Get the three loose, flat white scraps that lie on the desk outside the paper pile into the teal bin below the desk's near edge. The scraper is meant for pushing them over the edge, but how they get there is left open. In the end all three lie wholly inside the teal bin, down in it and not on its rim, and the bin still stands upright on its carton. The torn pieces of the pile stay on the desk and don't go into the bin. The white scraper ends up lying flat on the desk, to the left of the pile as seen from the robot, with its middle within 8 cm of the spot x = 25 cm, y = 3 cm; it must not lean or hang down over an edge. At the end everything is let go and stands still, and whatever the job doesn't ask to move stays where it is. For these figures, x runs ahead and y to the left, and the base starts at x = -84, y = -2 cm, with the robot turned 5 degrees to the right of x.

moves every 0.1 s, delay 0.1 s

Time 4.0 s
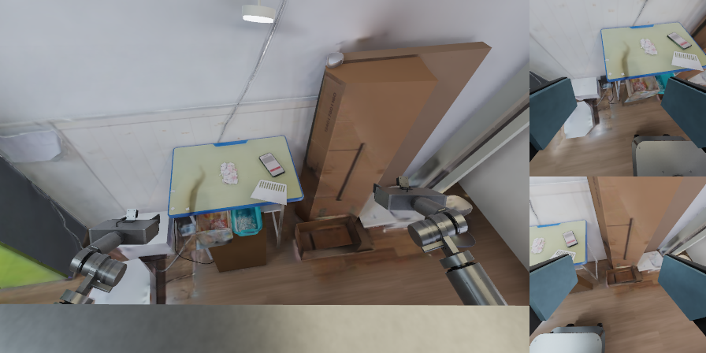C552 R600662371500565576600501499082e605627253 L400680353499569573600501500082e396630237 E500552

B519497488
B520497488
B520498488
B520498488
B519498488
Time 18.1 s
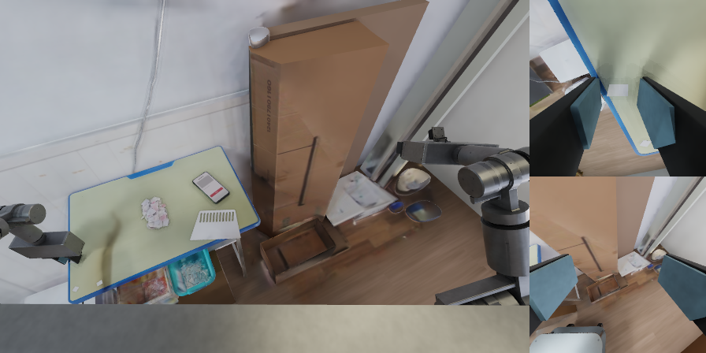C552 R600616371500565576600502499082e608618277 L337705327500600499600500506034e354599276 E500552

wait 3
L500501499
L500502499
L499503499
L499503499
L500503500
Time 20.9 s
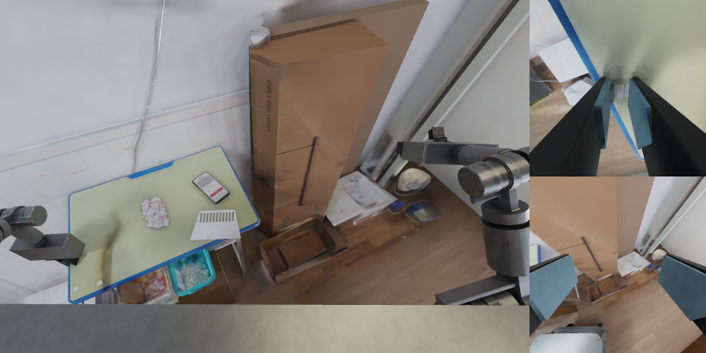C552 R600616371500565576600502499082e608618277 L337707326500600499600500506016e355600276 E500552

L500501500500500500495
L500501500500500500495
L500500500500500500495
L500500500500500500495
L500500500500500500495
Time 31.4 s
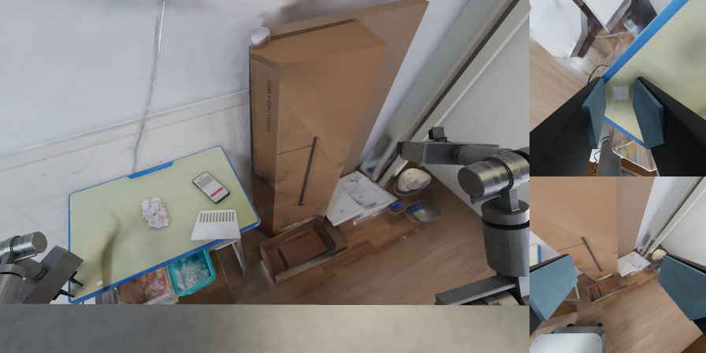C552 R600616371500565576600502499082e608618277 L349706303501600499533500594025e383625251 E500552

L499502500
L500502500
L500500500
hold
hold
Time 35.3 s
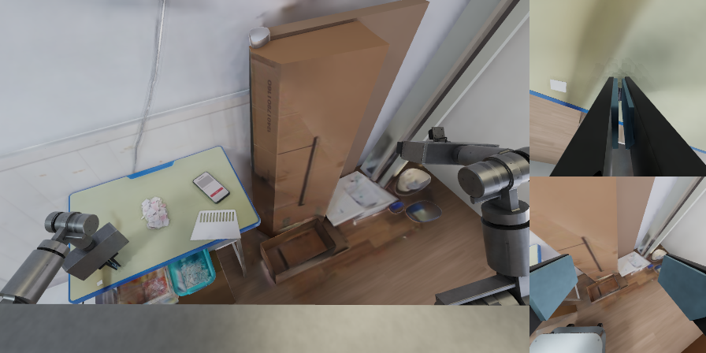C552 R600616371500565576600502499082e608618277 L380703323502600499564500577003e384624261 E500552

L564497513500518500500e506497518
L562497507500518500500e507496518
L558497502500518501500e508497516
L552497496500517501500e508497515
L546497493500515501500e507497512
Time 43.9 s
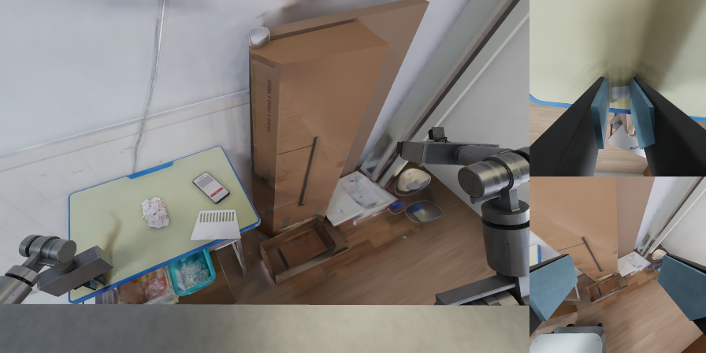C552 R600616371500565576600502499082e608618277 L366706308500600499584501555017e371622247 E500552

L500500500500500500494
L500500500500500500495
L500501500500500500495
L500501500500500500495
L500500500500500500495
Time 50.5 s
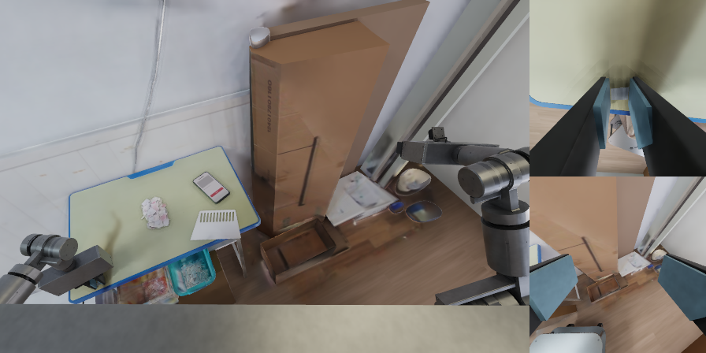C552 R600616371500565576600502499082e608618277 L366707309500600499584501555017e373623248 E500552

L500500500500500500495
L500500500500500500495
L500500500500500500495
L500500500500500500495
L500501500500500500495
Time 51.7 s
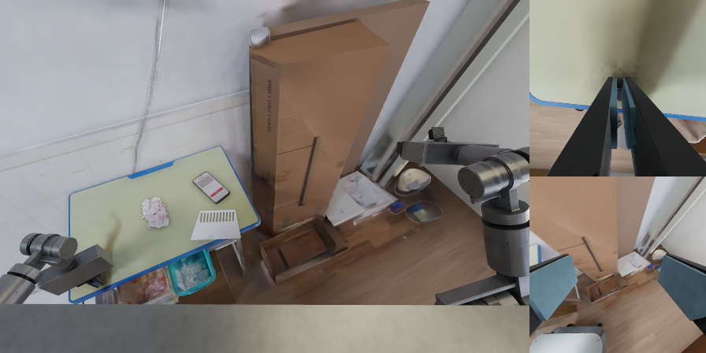C552 R600616371500565576600502499082e608618277 L367705309500600499584501555004e373623248 E500552

L500484500
L500480500
L500489501
L500498501
hold
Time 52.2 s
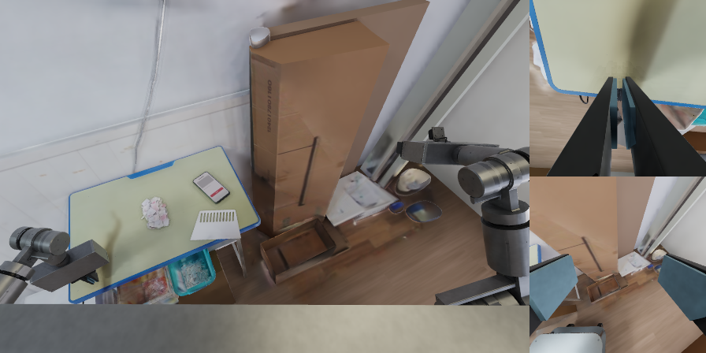C552 R600616371500565576600502499082e608618277 L367698309500600499584501555004e372622247 E500552

hold
L505501502e501500502
L520504508499502498500e504501509
L539507516499504497500e509502519
L554508523499505497500e514502526
L564507525499506497500e517500532
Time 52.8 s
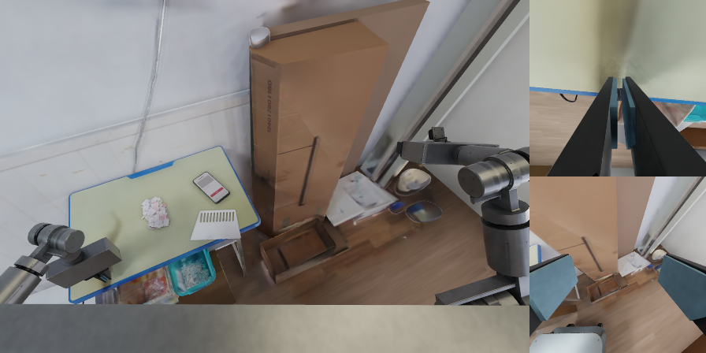C552 R600616371500565576600502499082e608618277 L375700312502600497585500553004e373623250 E500552

L569503526499507498500e519498535
L569500524500508500500e521496537
L564497523501509501500e521494535
L555495519502508502500e520492532
L544494516503507503500e518492527
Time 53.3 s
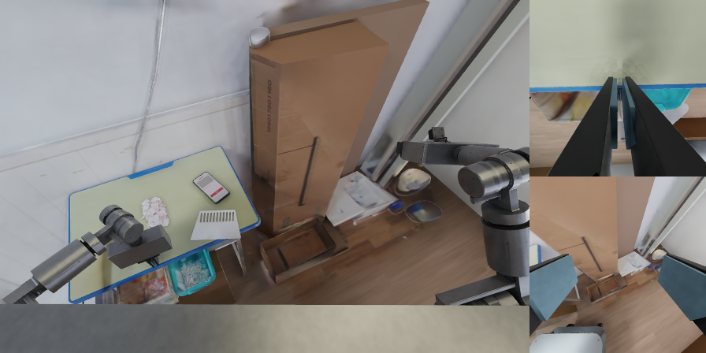C552 R600616371500565576600502499082e608618277 L409702324503600496591499542004e383622269 E500552

L532495512502506503500e514493521
L519496508501503502500e509495513
L507498504e503498505
hold
hold
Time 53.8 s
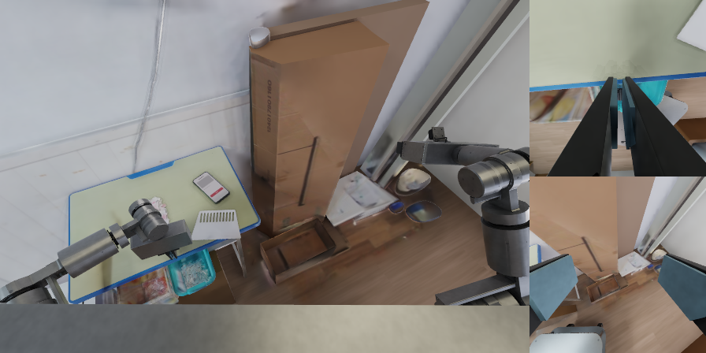C552 R600616371500565576600502499082e608618277 L424700329499600499594501535004e390619278 E500552

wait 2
L504503496
L509505493
L507503495
L506503494
L509505493
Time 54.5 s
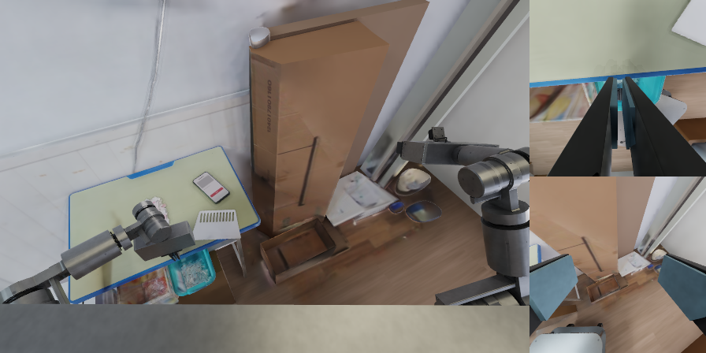C552 R600616371500565576600502499082e608618277 L426701328499600499594501535004e391619277 E500552

L511506491
L507504495
L505506495
L507509495
L508511493
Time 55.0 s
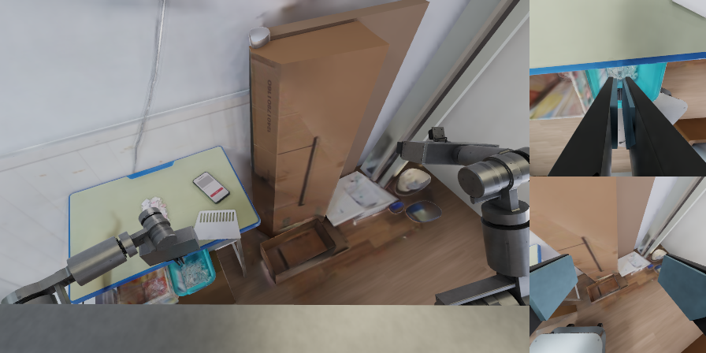C552 R600616371500565576600502499082e608618277 L430703325499600500594501535004e393621276 E500552

L505508495
L503509497
L502512499
L502514498
L501510498
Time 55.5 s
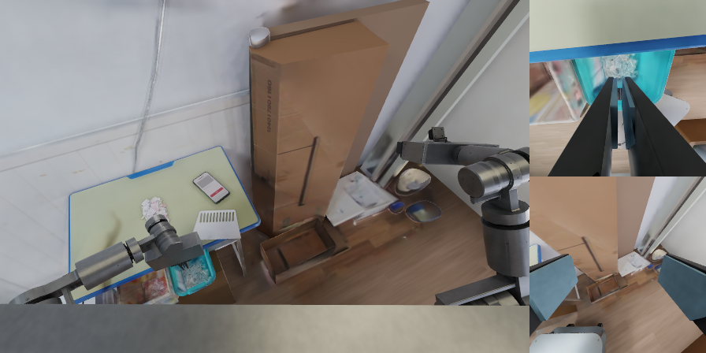C552 R600616371500565576600502499082e608618277 L432709324499600500594501535004e396622275 E500552

L502510498
L502512499
L501509499
L500503499500500500521
L500500500500500500521
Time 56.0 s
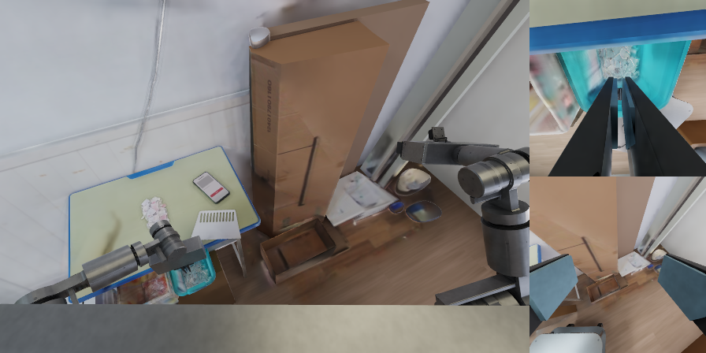C552 R600616371500565576600502499082e608618277 L433714323499600499594501535004e398622274 E500552

L500493500500500500526
L500487500500500500517
L501478500500501500506
L500470500
L500468501
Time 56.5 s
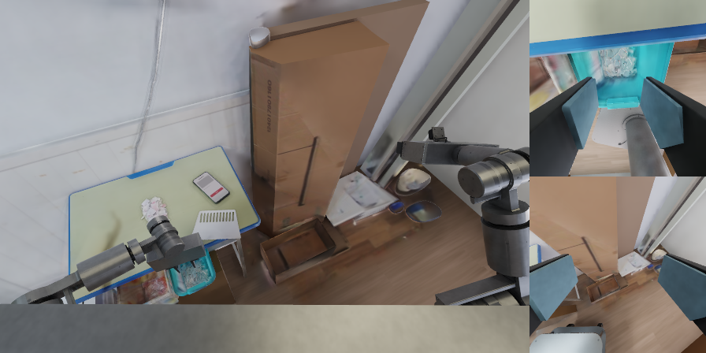C552 R600616371500565576600502499082e608618277 L433706323499600499594501534040e396622274 E500552

L500468501
L500482501
L501496501
L500500500
hold
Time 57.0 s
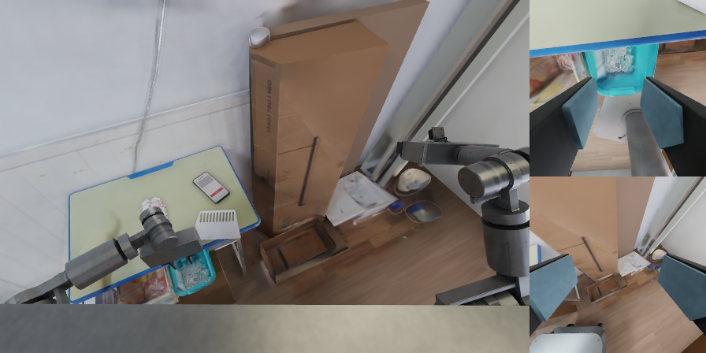C552 R600616371500565576600502499082e608618277 L433697322499600499594501534040e394622274 E500552

hold
L500501502501499500500e500501499
L497503509504498501500e500501499
L494505518507498503500e502500500
L492507526510497504500e504500501
L490508534514497505500e504500501
L490506539516498506500e505500502
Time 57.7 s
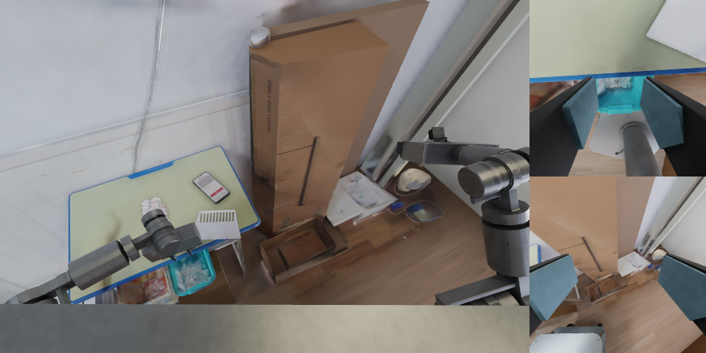C552 R600616371500565576600502499082e608618277 L430699332494599512592501538040e394622274 E500552

L492503542518499507500e507500503
L495500545519501506500e508500503
L500498545519505505500e508500502
L505495543520507505500e508500502
L512494538519510505500e508500503
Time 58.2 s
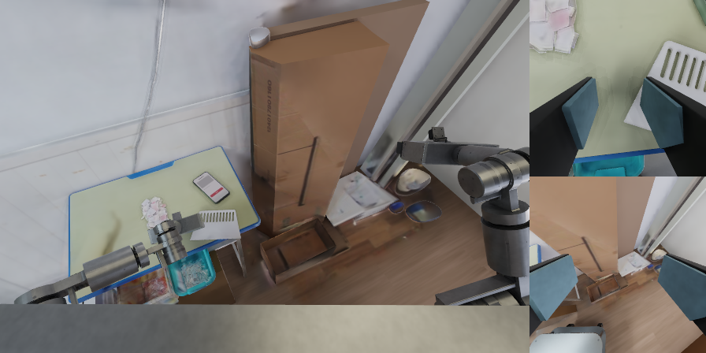C552 R600616371500565576600502499082e608618277 L428700353486589543593498536040e398622275 E500552

L519494533517513504500e508499503
L525495526515515504500e508499503
L529497518512516503500e508500502
L532500511509517503500e507500502
L531504504507517503500e507499502
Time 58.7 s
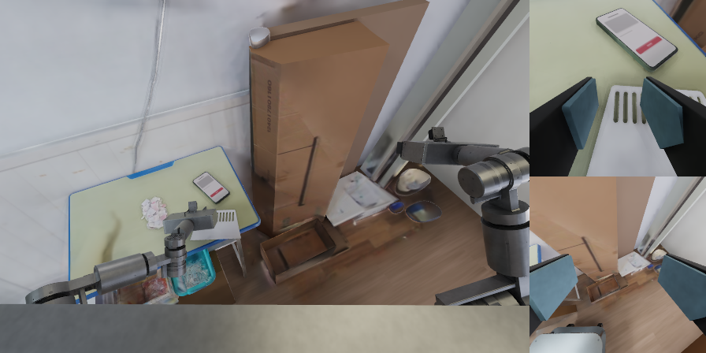C552 R600616371500565576600502499082e608618277 L441697370497570572600496507040e402621276 E500552

L530507499505516502500e506500502
L526509495503514502500e505500501
L522508493501512502500e504500501
L516507494500509502500e503500501
L508504496500505501500e502500501
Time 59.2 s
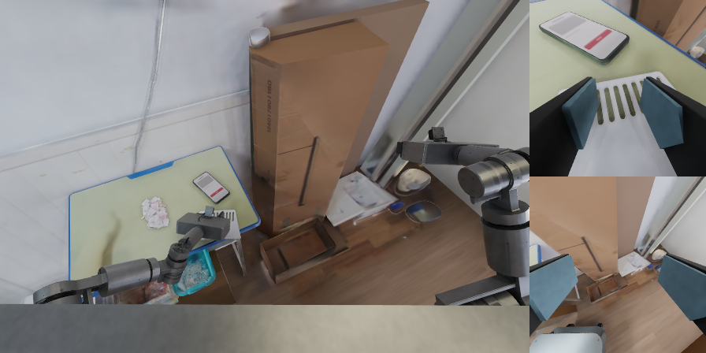C552 R600616371500565576600502499082e608618277 L455701368514565574598500481040e405621277 E500552

L502502498e500500500
hold
hold
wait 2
L500501500
L501502500
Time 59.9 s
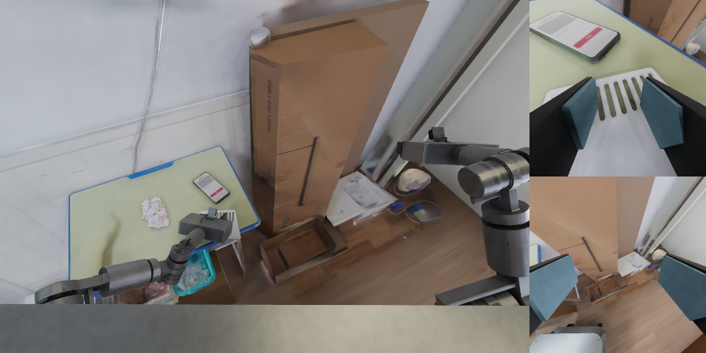C552 R600616371500565576600502499082e608618277 L457702368516565574598500478040e405621277 E500552

L501503500
L500503500e508504492
L499502501e508505490
L500503500
L500504499
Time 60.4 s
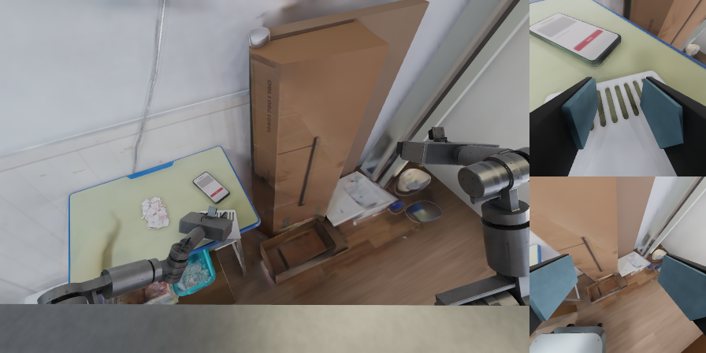C552 R600616371500565576600502499082e608618277 L456702369517565574597501478040e407622276 E500552

L500503500
L499502499
L500502498
L500502498
L500502498
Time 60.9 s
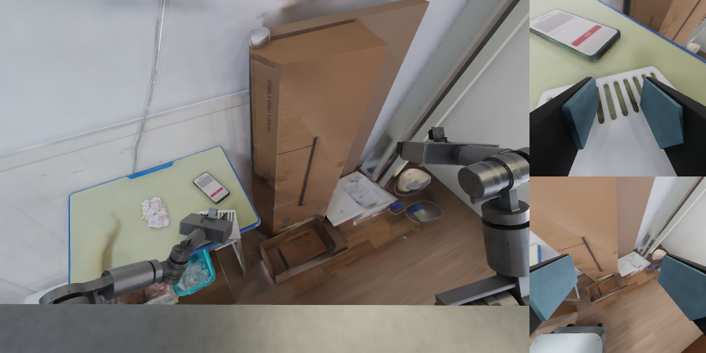C552 R600616371500565576600502499082e608618277 L457703368517565574597501478040e408622276 E500552

L499502498
L499502499
L500502499
L500502498
L499503498
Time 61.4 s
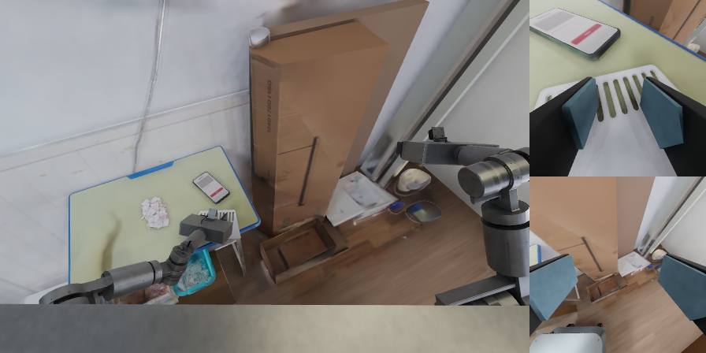C552 R600616371500565576600502499082e608618277 L457703368517564575597501478040e408622275 E500552

L499503498
L500500500
hold
hold
hold
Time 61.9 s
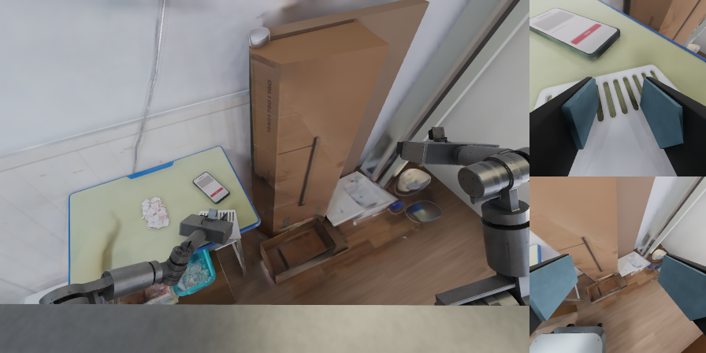C552 R600616371500565576600502499082e608618277 L457703368517564575598500478040e408622275 E500552

L500502499
L500502499
hold
hold
hold
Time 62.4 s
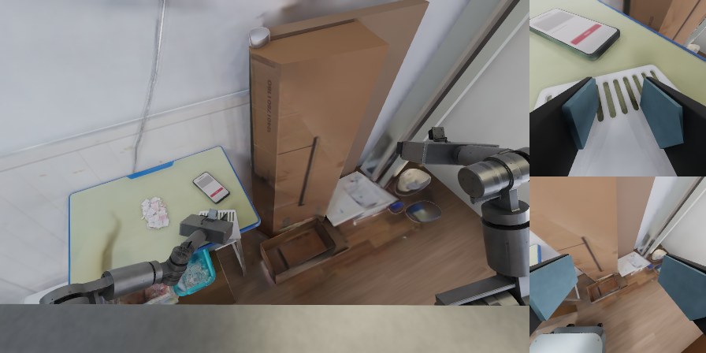C552 R600616371500565576600502499082e608618277 L457703368517564575598501478040e408622275 E500552

hold
B497503500
B494507500
B490510500
B488512500
B487513500
B487513500
B487513500
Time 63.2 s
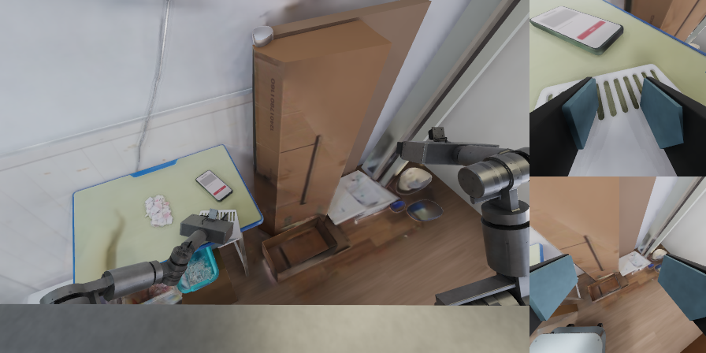C552 R600616371500565576600502499082e608618277 L457703368517564575597500478040e408622275 E500552

B487514500
B486513500
B486514500
B486513500
B487513500
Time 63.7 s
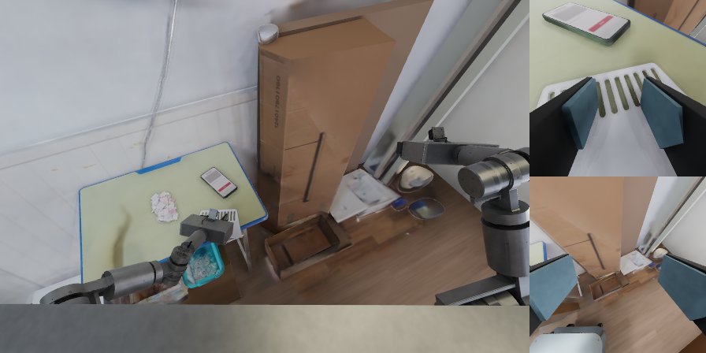C552 R600616371500565576600502499082e608618277 L457703368517564575597500478040e408622275 E500552

B487513500
B487513500
B487513500
B486514500
B486514500
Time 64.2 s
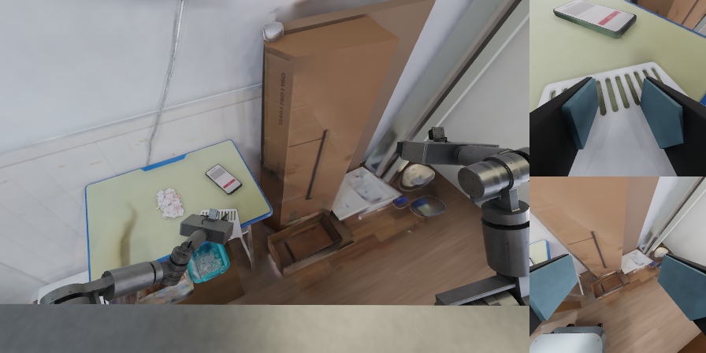C552 R600616371500565576600502499082e608618277 L457703368517564575597500477040e408622275 E500552

B486514500
B487513500
B487513500
B487513500
B487513500
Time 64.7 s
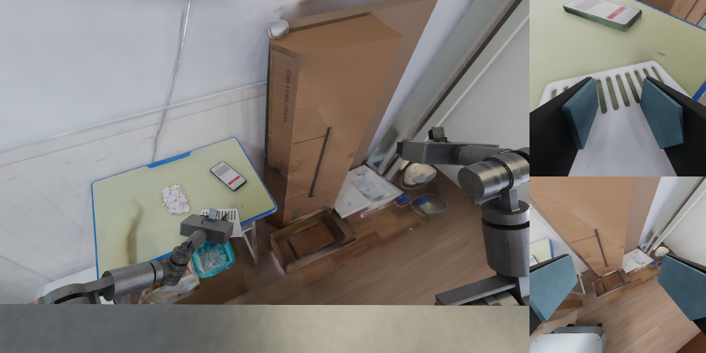C552 R600616371500565576600502499082e608618277 L457703368517564575597500478040e408622275 E500552

B487513500
B487513500
B487513500
B486513500
B486514500
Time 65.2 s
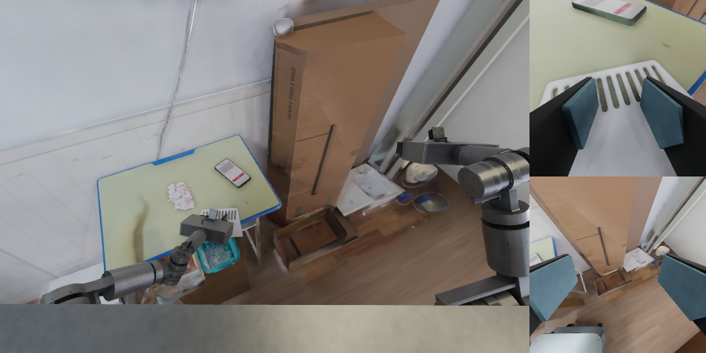C552 R600616371500565576600502499082e608618277 L457703368517564575597500477040e408622275 E500552

B486514500
B487515500
B489515500
B490516500
B490516500
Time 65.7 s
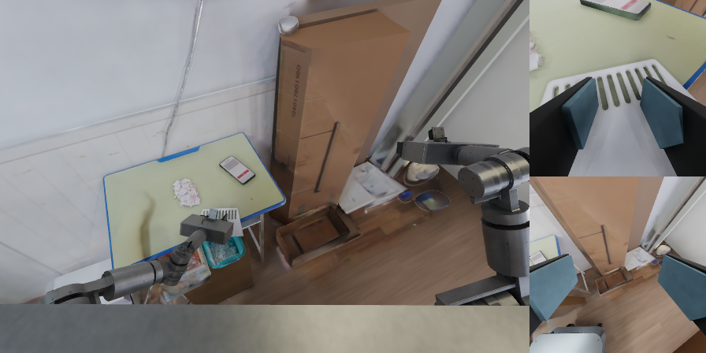C552 R600616371500565576600502499082e608618277 L457703368517564575597500477040e408622275 E500552

B490516500
B490516500
B490517500
B491517500
B491517500
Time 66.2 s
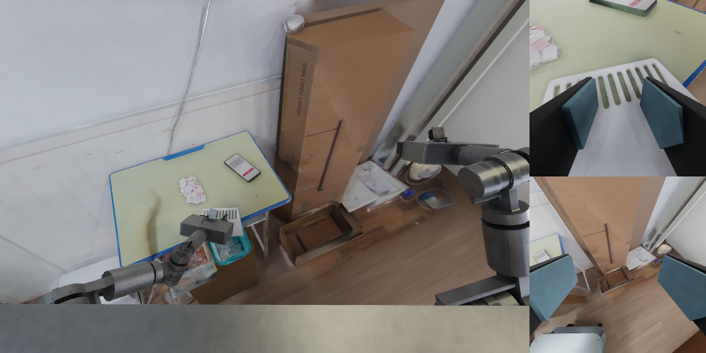C552 R600616371500565576600502499082e608618277 L457703368517564575597500477040e408622275 E500552

B491517500
B491517500
B491517500
B491517500
B491517500
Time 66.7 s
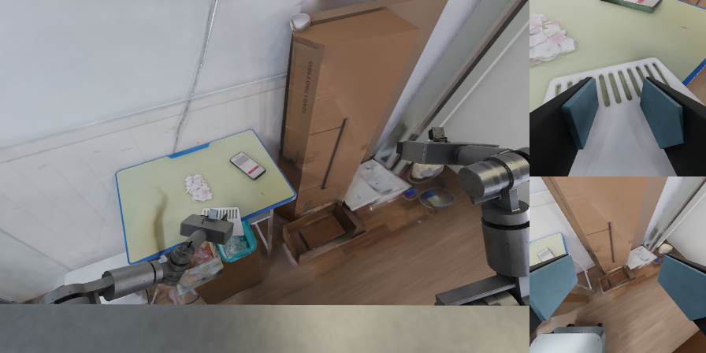C552 R600616371500565576600502499082e608618277 L457703368517564575597500477040e408622275 E500552

B491517500
B491517500
B491517500
B491517500
B491517500
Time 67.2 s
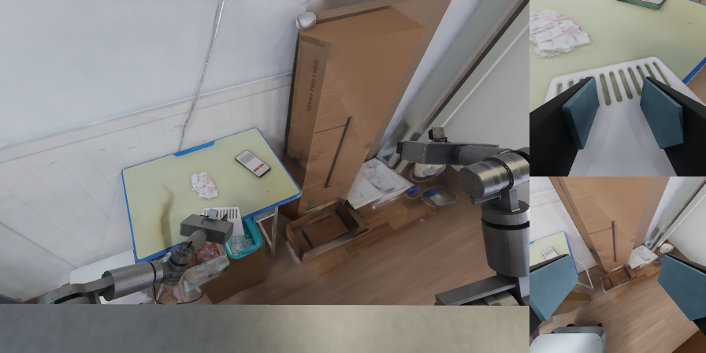C552 R600616371500565576600502499082e608618277 L457703368517564575597500477040e408622275 E500552

B491517500
B491517500
B491517500
B491517500
B491517500
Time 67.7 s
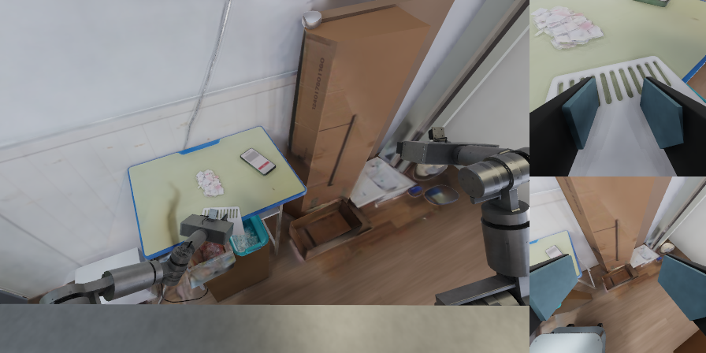C552 R600616371500565576600502499082e608618277 L457703368517564575597500477040e408622275 E500552

B492517500
B492517500
B492517500
B491517500
B491517500
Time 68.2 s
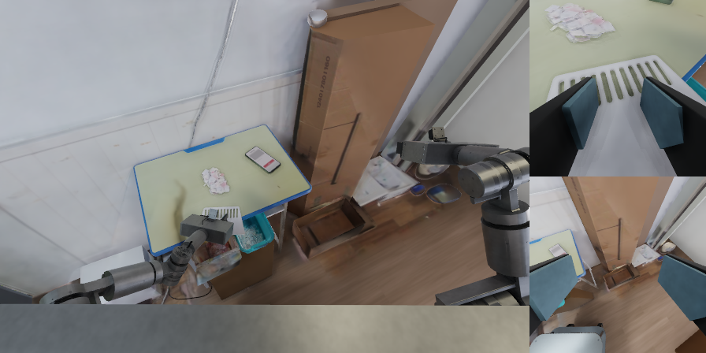C552 R600616371500565576600502499082e608618277 L457703368517564575597500477040e408622275 E500552

B491517500
B491517500
B491517500
B491517500
B492517500
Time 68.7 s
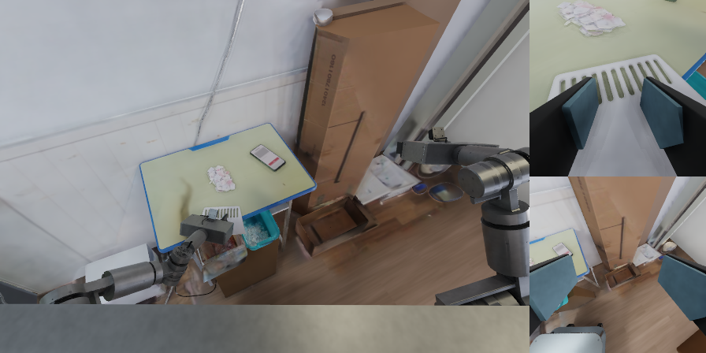C552 R600616371500565576600502499082e608618277 L457703368517564575597500477040e408622276 E500552

B496518500
B500518500
B503518500
B506518500
B506518500
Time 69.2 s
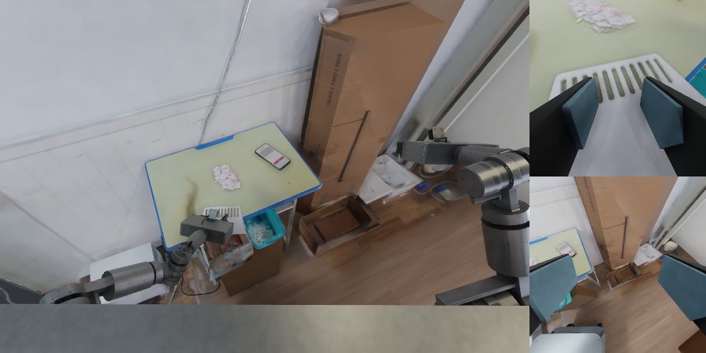C552 R600616371500565576600502499082e608618277 L457703368517564575597500477040e408622275 E500552

B507518500
B507518500
B507518500
B507518500
B507518500
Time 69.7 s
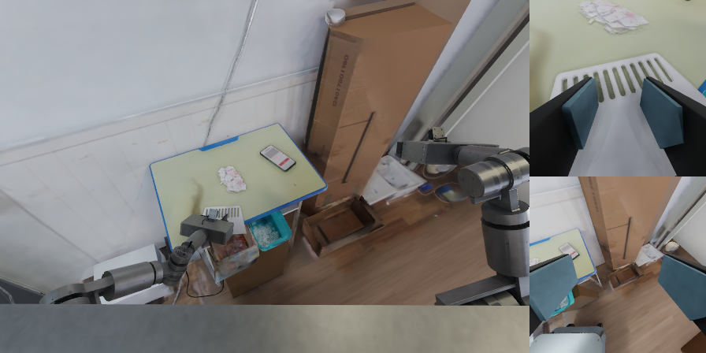C552 R600616371500565576600502499082e608618277 L457703368517564575597500477040e408622275 E500552

B506518500
B506518500
B506518500
B507519500
B507519500
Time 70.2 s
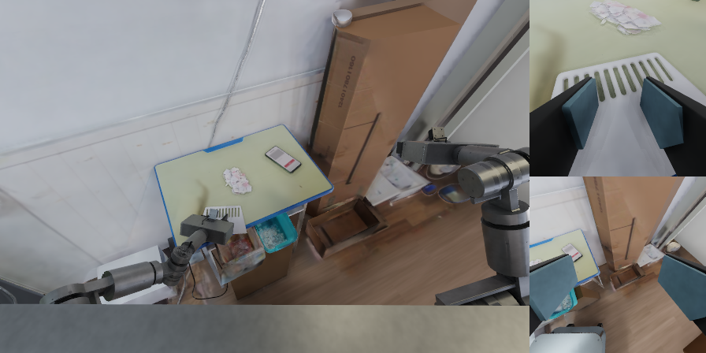C552 R600616371500565576600502499082e608618277 L458703368517564575597500477040e408622275 E500552

B507519500
B507518500
B507518500
B507518500
B507518500
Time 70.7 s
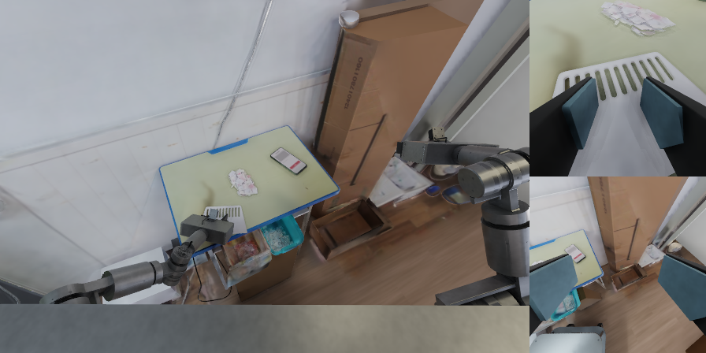C552 R600616371500565576600502499082e608618277 L458703368517564575597500477040e408622275 E500552

B506518500
B506518500
B506518500
B507518500
B507518500
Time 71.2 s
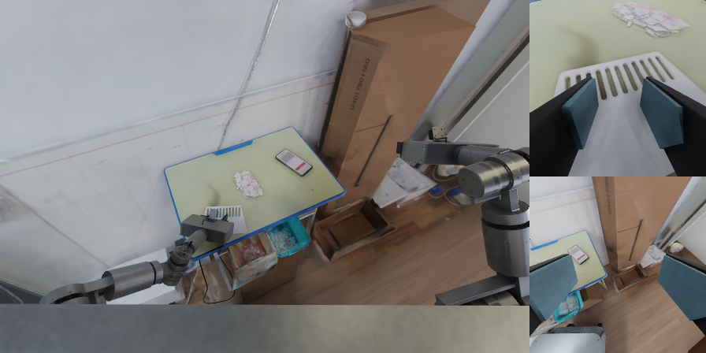C552 R600616371500565576600502499082e608618277 L458703368517564575597501477040e409622275 E500552

L496503501 B507519500
B508521500
B508520500
B508520500
B507518500
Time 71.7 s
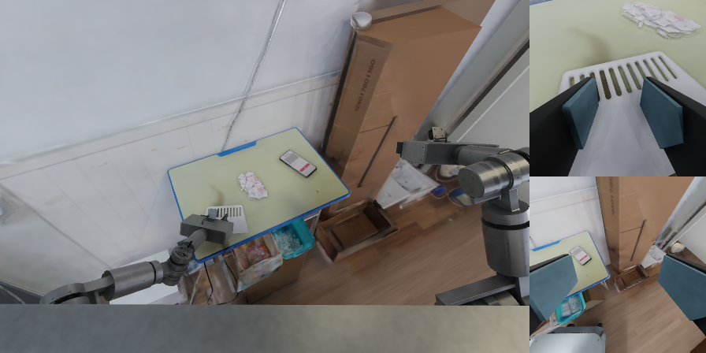C552 R600616371500565576600502499082e608618277 L457703368517564575597500477040e409622275 E500552

B506518500
B506518500
B506518500
B507518500
B505513500
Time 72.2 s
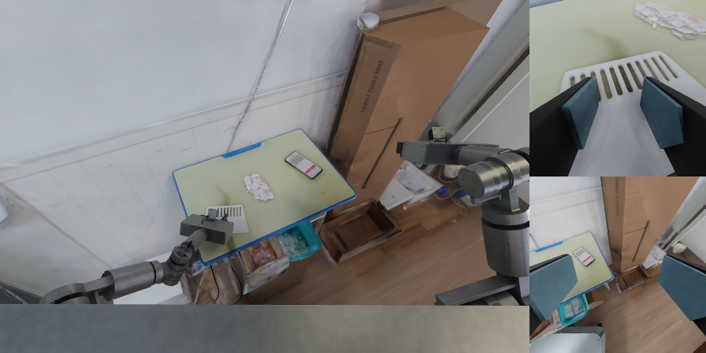C552 R600616371500565576600502499082e608618277 L457703368517564575597500477040e409622275 E500552

B503509500
B502505500
hold
hold
L500493500
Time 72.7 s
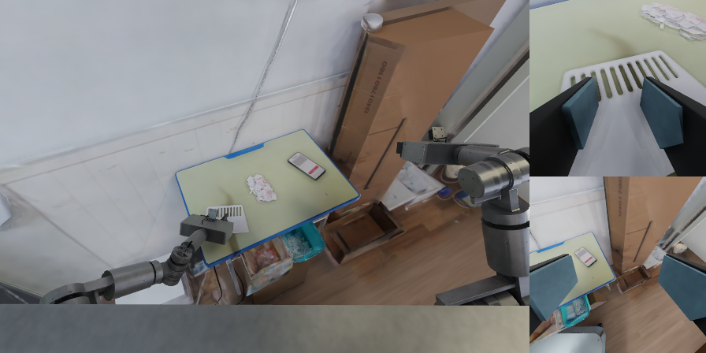C552 R600616371500565576600502499082e608618277 L457703368517564575597500478040e408622275 E500552

L500487500
L499472492
L497459484
L496456475e474511470
L495454471e479510468
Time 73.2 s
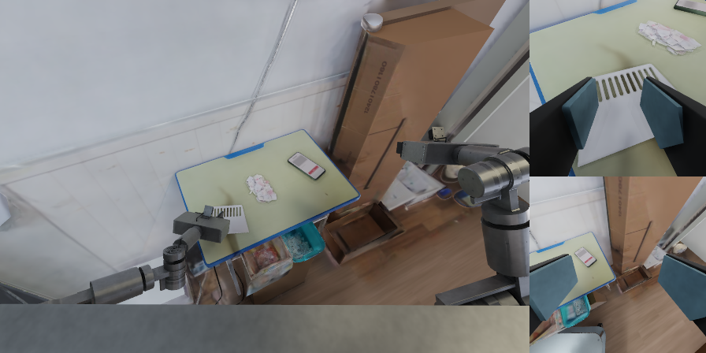C552 R600616371500565576600502499082e608618277 L455690363516565574598501478040e400625269 E500552

L497474482
L500495495
hold
hold
hold
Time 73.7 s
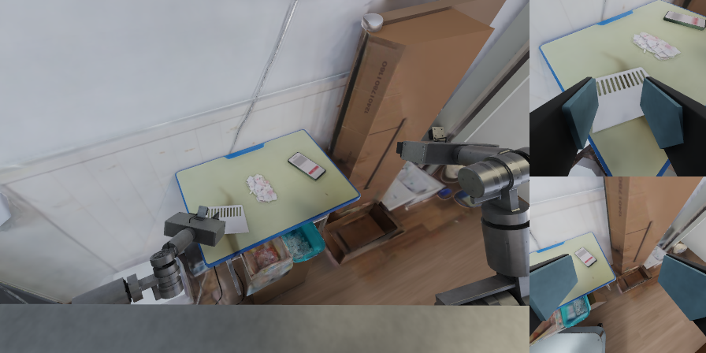C552 R600616371500565576600502499082e608618277 L454682357517565574597501478040e395627261 E500552

hold
hold
hold
hold
hold
